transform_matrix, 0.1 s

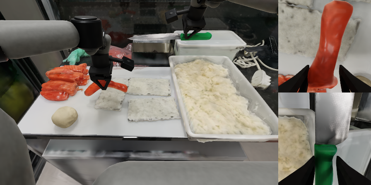R 662 -143 189, 36 1 -93, 93 4 36, 32. L 451 194 92, -1 6 -100, -100 -6 1, 44. Base. Camera 66 60 444, 69 1 -72, 0 -100 0
right matrix: -0.042 0.931 0.362 0.662 0.999 0.043 0.006 -0.143 -0.010 0.362 -0.932 0.189; gripper: 0.032
left matrix: 0.056 -0.998 -0.009 0.451 -0.997 -0.056 0.059 0.194 -0.060 0.005 -0.998 0.092; gripper: 0.044
base: 0.000 0.000 0.000

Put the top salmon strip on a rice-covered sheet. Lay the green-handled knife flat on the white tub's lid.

right matrix: -0.018 0.901 0.433 0.682 1.000 0.020 0.000 -0.198 -0.008 0.433 -0.901 0.193; gripper: 0.028
left matrix: 0.061 -0.998 0.000 0.436 -0.997 -0.061 0.054 0.142 -0.054 -0.004 -0.999 0.091; gripper: 0.042
